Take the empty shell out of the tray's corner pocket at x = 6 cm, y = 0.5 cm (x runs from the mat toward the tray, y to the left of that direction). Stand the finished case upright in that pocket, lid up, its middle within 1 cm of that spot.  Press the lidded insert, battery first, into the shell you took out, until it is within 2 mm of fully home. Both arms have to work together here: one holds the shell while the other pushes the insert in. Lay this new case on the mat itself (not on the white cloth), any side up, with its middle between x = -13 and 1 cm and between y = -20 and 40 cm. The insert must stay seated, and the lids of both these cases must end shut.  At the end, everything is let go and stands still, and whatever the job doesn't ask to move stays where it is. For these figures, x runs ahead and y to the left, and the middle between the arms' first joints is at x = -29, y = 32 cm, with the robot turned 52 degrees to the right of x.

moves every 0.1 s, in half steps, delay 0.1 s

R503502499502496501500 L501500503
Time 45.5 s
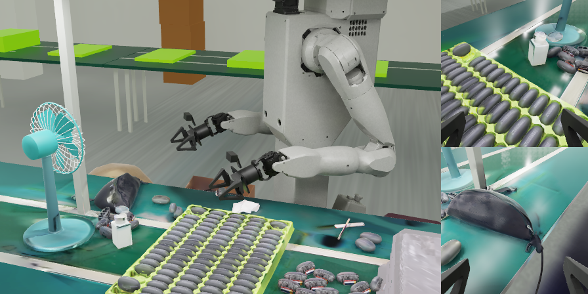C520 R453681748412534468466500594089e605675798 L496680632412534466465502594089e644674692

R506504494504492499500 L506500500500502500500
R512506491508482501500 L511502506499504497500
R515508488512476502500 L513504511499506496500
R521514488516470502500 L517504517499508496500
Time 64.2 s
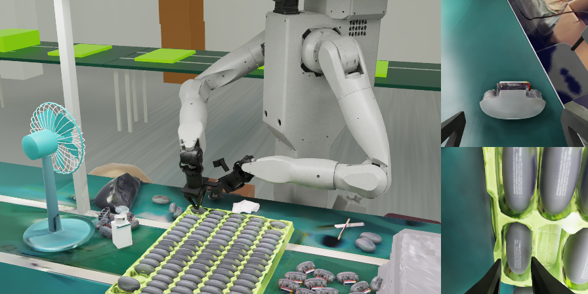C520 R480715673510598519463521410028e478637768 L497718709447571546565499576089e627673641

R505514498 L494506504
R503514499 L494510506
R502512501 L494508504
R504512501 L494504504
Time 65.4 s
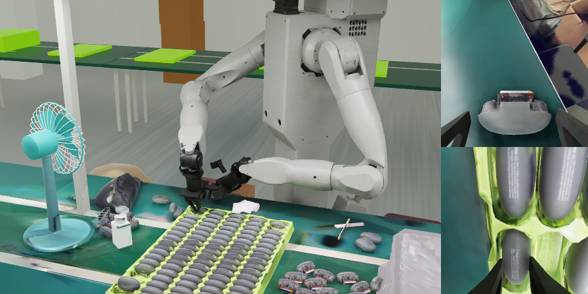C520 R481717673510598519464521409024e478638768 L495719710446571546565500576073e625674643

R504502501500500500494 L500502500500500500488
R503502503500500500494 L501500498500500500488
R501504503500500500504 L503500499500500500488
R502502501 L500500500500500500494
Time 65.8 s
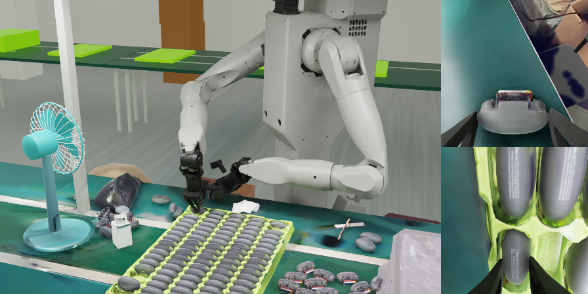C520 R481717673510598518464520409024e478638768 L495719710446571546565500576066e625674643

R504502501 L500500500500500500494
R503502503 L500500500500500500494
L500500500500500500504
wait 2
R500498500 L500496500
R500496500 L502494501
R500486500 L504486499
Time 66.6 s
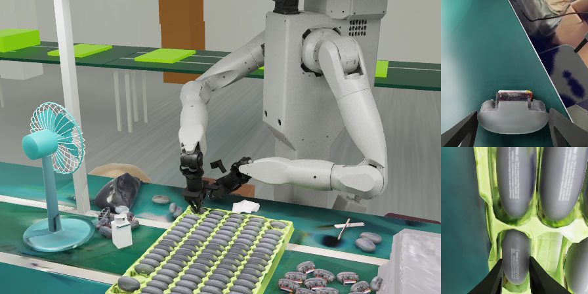C520 R481717673510598518464520409024e478638769 L495719710446571546565500576066e625674643

R498476499 L505480498
R499462497 L510478495502500501500
R495448496 L511478493502502501500
R494438498499498497500 L513478492503502503500
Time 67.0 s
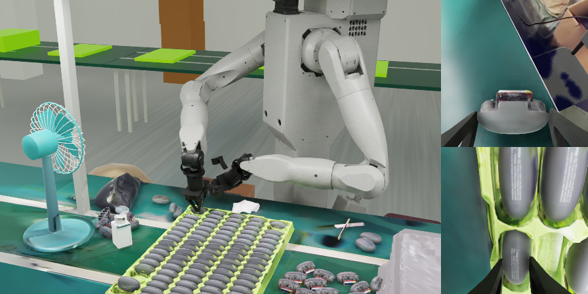C520 R481715673508598517464519409024e478637770 L497715711446570547566500575066e626673642

R489436500497496497500 L513478488505502504500
R477434505485490495500 L513478488505502504500
R460436511474484495500e473464563 L516480491506504502500
R449446522469484497500e477466583 L514478490505504504500
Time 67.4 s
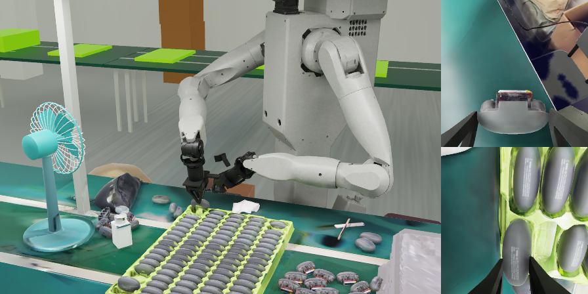C520 R482706673512599508472511405024e475634776 L499710709445567550567499574066e629671639

R444452531468484499500 L512476490505502504500
R455462531469482497500 L514478490505502504500
R469472533470480495500 L515478493505502504500
R471480534469480497500 L516478491505504504500
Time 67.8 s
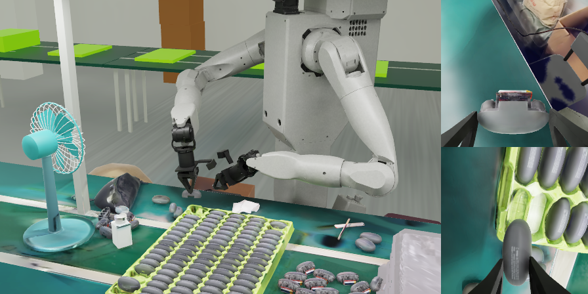C520 R473700677514598487486489402024e473631792 L501706707444564553568499573066e632669636

R473478535467480497500 L514478490505504504500
R466476537469480497500 L509478486505502504500
R462474535469482497500 L506480483507502505500
R463476533469482497500 L494482476508504507500
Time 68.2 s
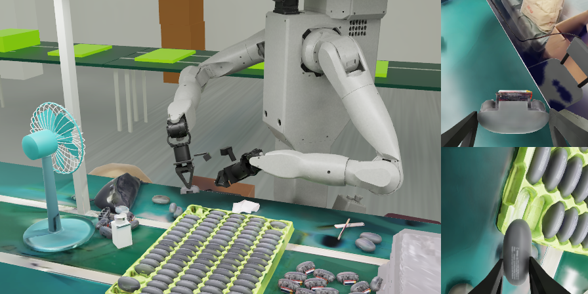C520 R471698683522592467500467406024e476630807 L502701705443560556569499572066e634667633

R464478534468480499500 L481488465510506508500
R466480535470480500500 L462492452509506510500
R464478534471482498500 L448496443511506510500
R468482523481490500500 L458496457507504509500
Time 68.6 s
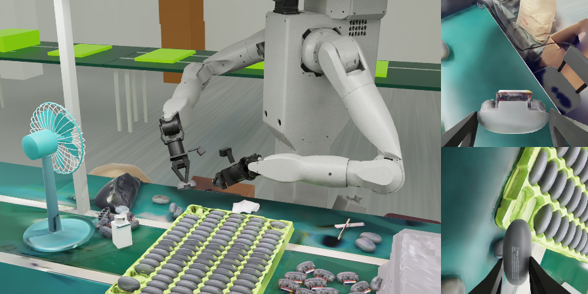C520 R468695688531581451512445417024e479629817 L497699698442551564573497568066e633666629

R467484522482490502500e514502526 L458496457507502509500
R469480521477484500500 L454494456509506510500
R477482517481488500500 L461500460508504507500
R470486525482490502500 L453494453507502509500
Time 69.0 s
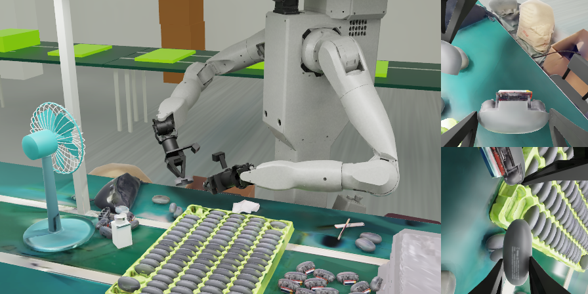C520 R465693691538573443517434427024e481630823 L490700690442545568575497566066e627666627

R470482525478486501500 L449488454510504512500
R471482521481488500500e497484514 L457496459507504509500
R473488516482490502500e494484506 L457494465507502509500
R478486509480486503500 L463490478510504508500
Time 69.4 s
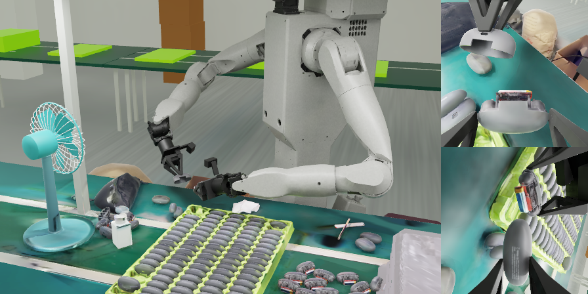C520 R464694696545563437521424439024e483629825 L482698682441537572577499564066e621666625

R474478501480488503500 L464494481508504507500
R478486501490494503500 L477494487505502504500
R487492495490490505500e469458487 L479490494505502504500
R483478481480488503500e470464478 L480490501507502505500
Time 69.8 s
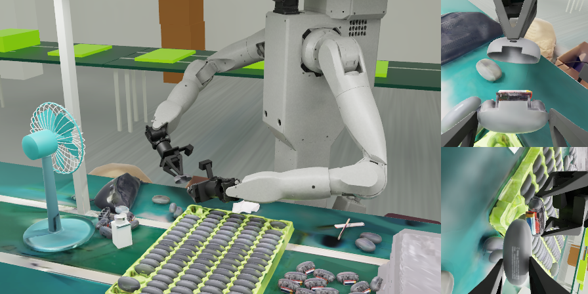C520 R465694696551553433523416451024e481627825 L478698679442533574578498562066e617668626

R479480482481488506500 L478492503506502506500
R474476482489496507500 L484492503
R485486488494496504500 L490494505
R491488488492494504500e486486486 L490492509504502501500
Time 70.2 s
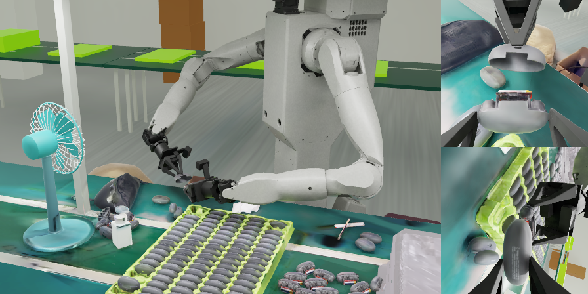C520 R464692695555547431526412460024e478624822 L474697679441529575579499562066e614669627

R491490488490494503500 L489492513
R483486488494498506500 L489492513505502504500
R480484491498500506500 L491494512
R483484494 L497498509
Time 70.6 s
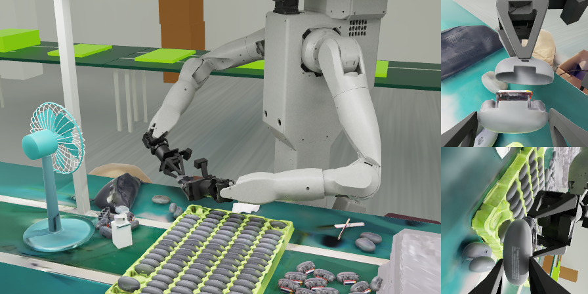C520 R466693694557544431526410464024e477624821 L473696680441527576579499561066e613669627

R485486495 L498498506
R485486495 L497496501
R487488495
R492492497
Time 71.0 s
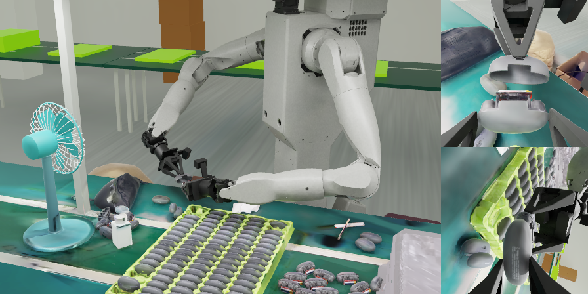C520 R464692693556545431527411464024e477624821 L472696681441527577579499561066e612670628

hold
hold
hold
L497498501499504502500
L494496504498506506500
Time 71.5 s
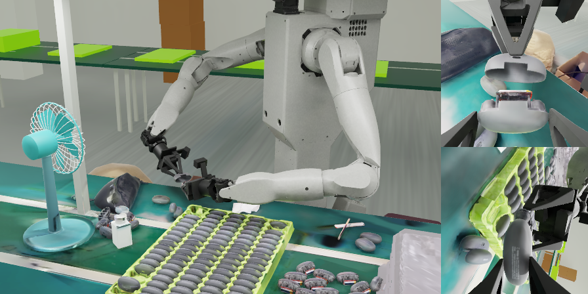C520 R464692693556545431528411464024e477623821 L473696681442526577580499560065e611670628

L489490507497508508500
L487488508497510508500
L489492507498508506500
L490494505
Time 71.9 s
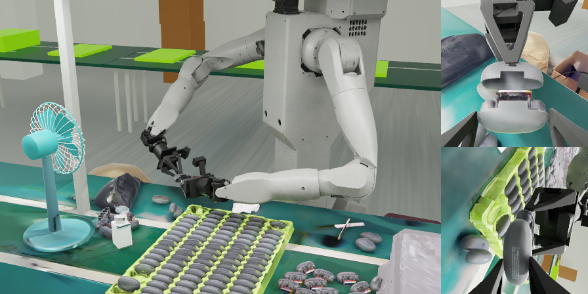C520 R464692693556545431528411464024e477623821 L471694683446524580583503555065e609670627

L492498510
L493500512
L493498512
L493496508
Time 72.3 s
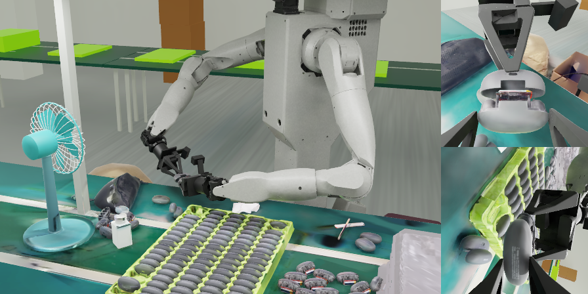C520 R464692693556545431528411464024e477623821 L470693685446524581584503555065e607670628

L495500502
hold
hold
hold
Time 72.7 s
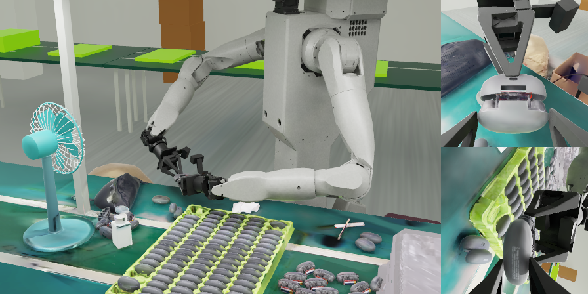C520 R464692693556545431528411464024e477623821 L469693685446524581584503555065e606670628

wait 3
L499500502
L497500503
L496500505
L493500508
L492498510
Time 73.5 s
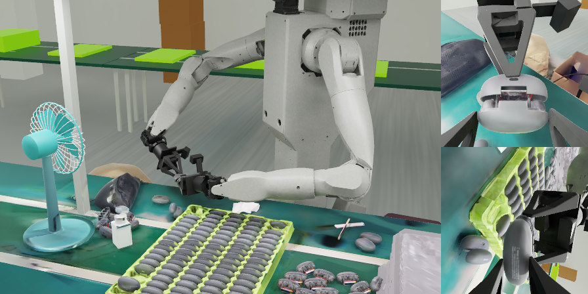C520 R464692693556545431528411464024e477623821 L468693686446524581584504555065e606671629

L491496512
L491494512
L489494513
L491494514
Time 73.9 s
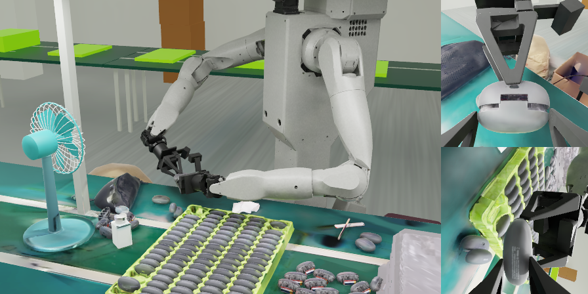C520 R464692693556546431528411464024e477623821 L467693688446525581584504555065e604671630

L491492514
L491492512
R503498497 L491492512
R503498497 L493494508
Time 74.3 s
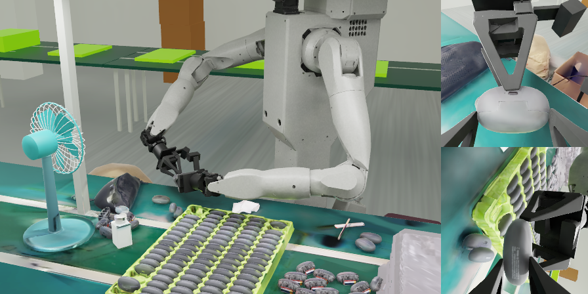C520 R463692694556546431528411463024e477623821 L466693690446525580584504555065e603672631

R503498497 L496494505
R503498497 L498494506
R503498497 L498496506
R503498497 L498494506
R503498497 L498496506
R503500497 L498496506
R503498497 L499496504
R503498497 L499496504
R503498497 L501496504
R503498497 L501498504
R503498497
R503498497
R503498497
R503498497
R503498497
R503498497
R503498497
R503498497
R503498497
L501498503
R503498499498500499514 L503500499
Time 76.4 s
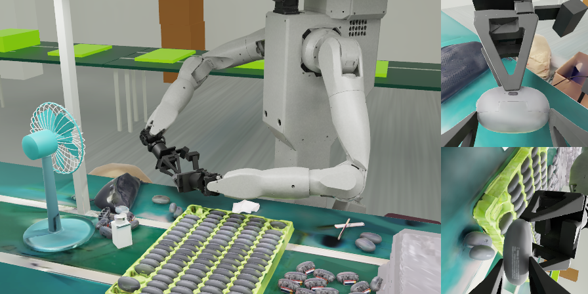C520 R462692694555547431529412463024e477623821 L465692690446525580583504555065e602672631

R503498499498500499509 L503500497
R497496508500500500523 L506500496
R486496521500502500517e497484509 L505504493
R468494542502504501519e498476523 L508510490498498499500
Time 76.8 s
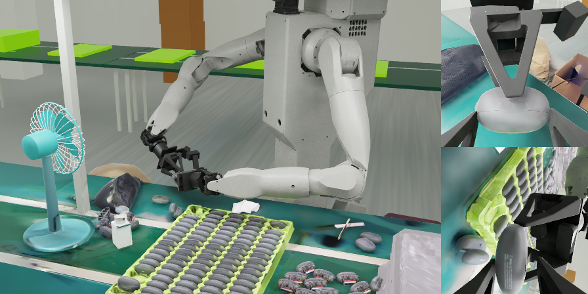C520 R465690692558543431527410466049e477622821 L465691691446524581584504555065e603672631

R452496557506506502509 L509512486
R445498552511516498508 L520518492492490493500
R448506543515524495505 L535530498488484487500
R464514530517528489505 L554540509483478481500
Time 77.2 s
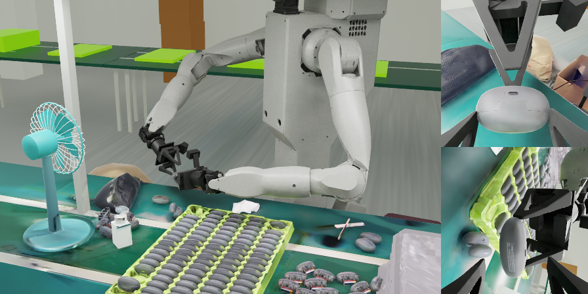C520 R459688699554544428520410461061e477619825 L466691692442527577580503560065e607672632

R474520525518532485500 L562550512483474477500
R479524524519532483500e523510532 L567550515483474477500
R475520523518532485500e526516533 L568548518483474477500
R474520525516534485505 L565546519481474476500
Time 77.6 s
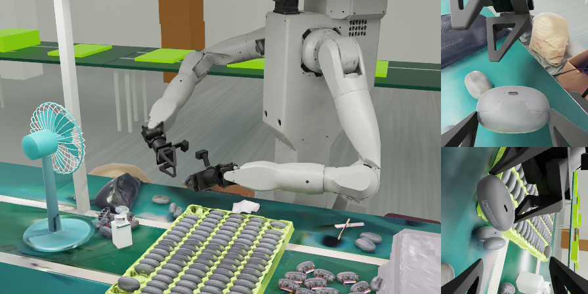C520 R457688698544544422499413451063e478618829 L477699695434545560567500574065e618673637

R482534532521532482505 L565544521483474477500
R479526529519534483506 L552548521486478480500
R474522525518532485500e526514528 L543554516489482483500
R474518525519532483500e528520527 L526562503492488487500
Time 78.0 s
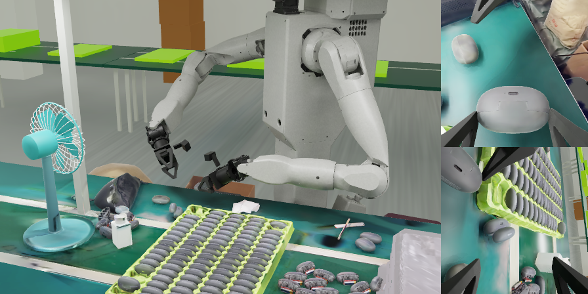C520 R455692700534548419478420444070e481620832 L486708701432559545555499584065e627674644

R479524524518536481500 L516560497493490491500
R487536531522532480505 L508552490494494494500
R485532531521530482505 L506538489495496496500
R476522525519532483505e519508519 L505526487
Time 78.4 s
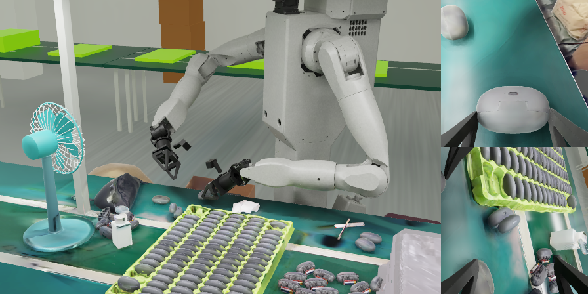C520 R453695701523552418454432444074e485622835 L487715702433562541551499586065e628675648

R477518523519532483500e519510519 L505520487
R480522527517532483500 L505514487
R487532531519530481500 L505512487
R483528530519532481505 L505512487
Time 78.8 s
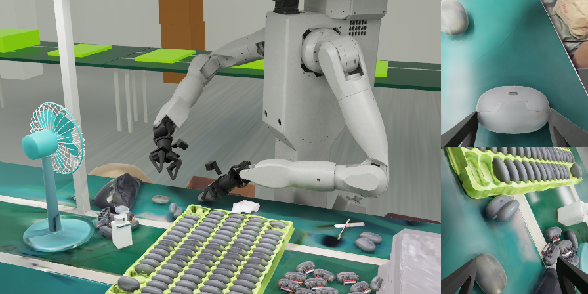C520 R451696701512558419434444450076e486623837 L487716702433562540551499586065e628675649

R480522527519532481505 L505512487
R479516524519532481506 L507510492
R479516524519532481500 L504504495
R479518524519530483500 L501502496
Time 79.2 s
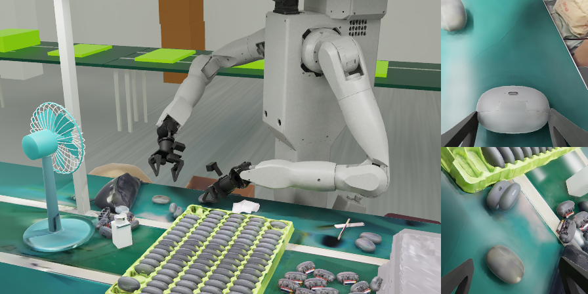C520 R448699703503566425417459461083e487624837 L488718702433563540551499586065e629675649

R481520523517530483500
R481520523518532481505
R482518521518532481505
R483518517517530483500e508518495
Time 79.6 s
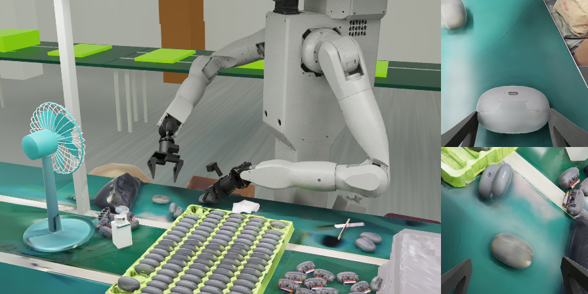C520 R447702705497573432406475477087e487626837 L488718701433563540551500586065e629675649

R481520517517532483500e509522493
R490530511518532481500
R497536509518528481500
R495526507510518489500
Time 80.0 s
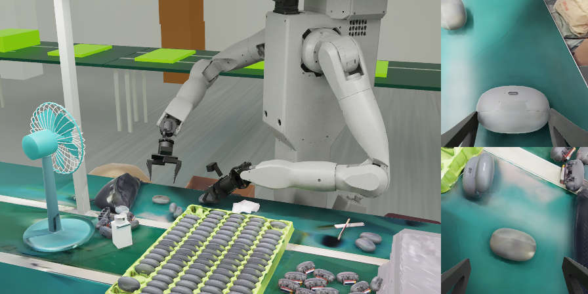C520 R446705704494580441401489495087e488629834 L488718701433563540551500586065e629675649

R488518509507516492500
R488518510510516491500
R485522512512518491500
R488522509509516493500
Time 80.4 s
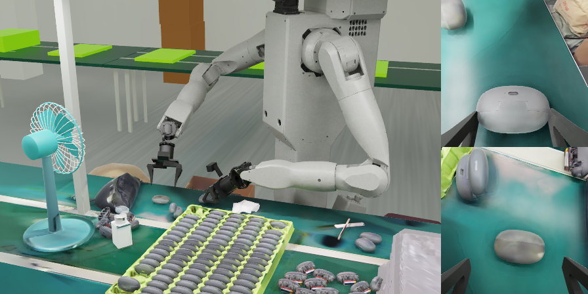C520 R445708703493583445400495506087e488633830 L488718701433563540551500586065e629675649

R493520508507514492500
R492520510510514491500
R488516515508510495500
R486508514
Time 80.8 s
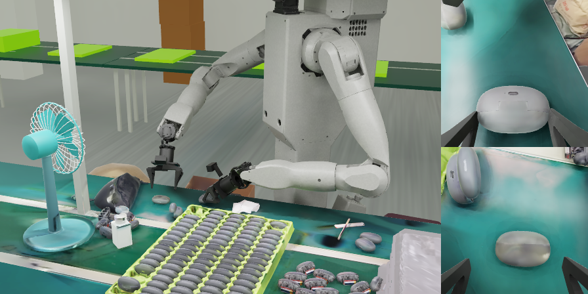C520 R446710702493586449401500513087e488635828 L488718701433563540551500586065e629675649

R488506517
R487506519
R487506519
R487506519
R488504515
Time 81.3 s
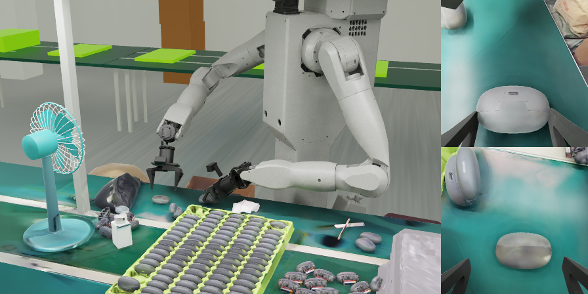C520 R446710702493586449401500513087e488636827 L488718701433563540551500586065e629675649

R492504510
R499502504
hold
hold
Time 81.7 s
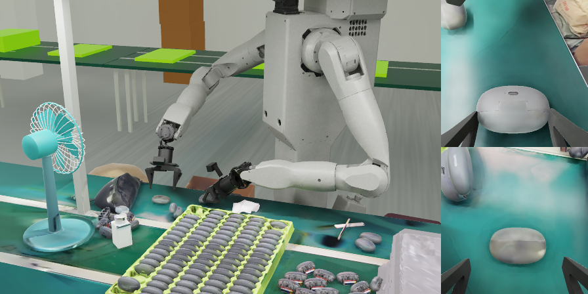C520 R445710703493586450401500514087e488636827 L488718701433563540551500586065e629675649

R498504499
R498510499
R496522499500502500500
R497530497
R501532492500502500500 L502498501500500500514
R500528489 L503496499500500500513
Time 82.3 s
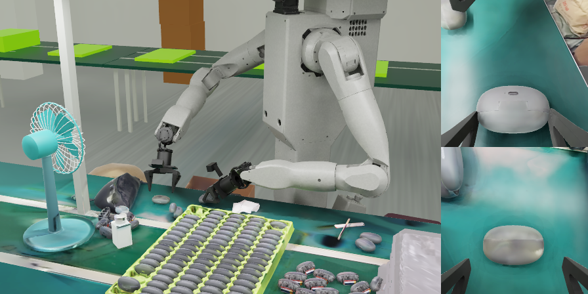C520 R443715703492586450401500516087e488637826 L488718701433563540551500586068e629675649

R502524488e490498486 L511482493500500500516
R502522490e488496487 L521468488500500500507
R500516489 L526452482
R488502485 L526450480
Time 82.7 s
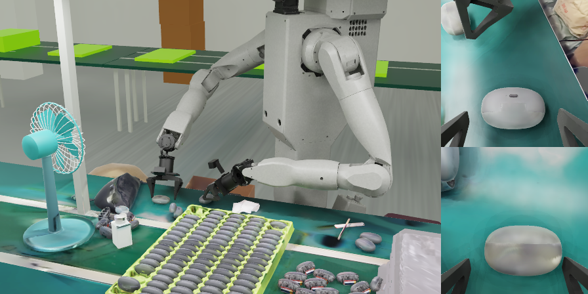C520 R445721703493587451401501515087e488638824 L491712700433563539551501586082e632674647

R491500488 L517464489
R496502492 L513470494
R496502494 L512472491
R498502495 L510468491
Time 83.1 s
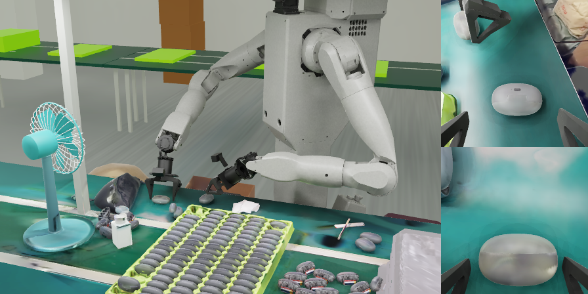C520 R444721701493586450401501516087e487638823 L493705697433563539551501586082e634672644

R499500496e489488496 L508474490
Re488486498 L508480495
R495496496499502502494 L508484496
R493494495497502501494 L505486498
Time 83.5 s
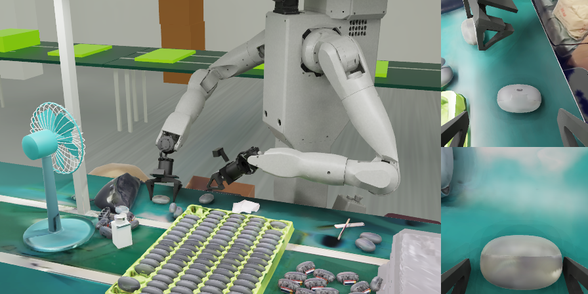C520 R444721701492586450401500516085e486637822 L494700696433562539551501586082e635671642

R500502500500502500488 L506486496e500494483
R504504501501500498488 L506486496e500492481
R506504502501500498488e490488498 L505488493
R501502503500500500488e492488499 L501492496
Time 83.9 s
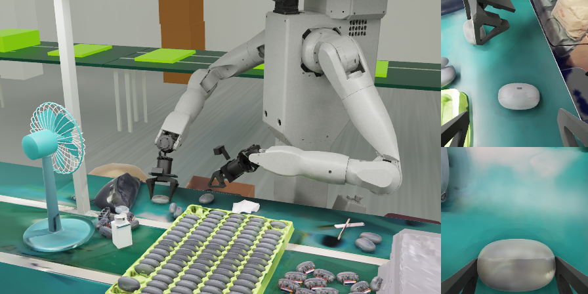C520 R443721700491586450401500517070e486636822 L495698695433563539551500586082e636670640

R499502502500500500488 L500494500
R500502500500500500488
R503502499500500500494
R500500500500500500494
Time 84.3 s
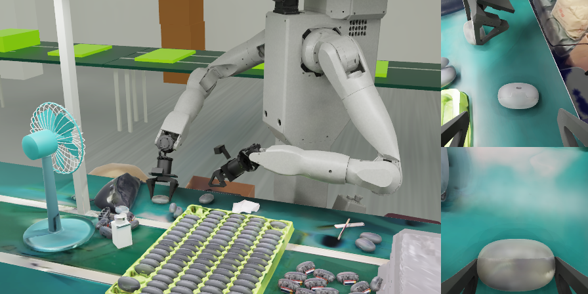C520 R443721700491586450401500516070e485635822 L495698695433563540551500586082e636670640

R497498501500500500494
R500494500500500500504 L497498497504500499500
R502492501 L496496492506500500500
R502476501494498504500 L491492484511500500500
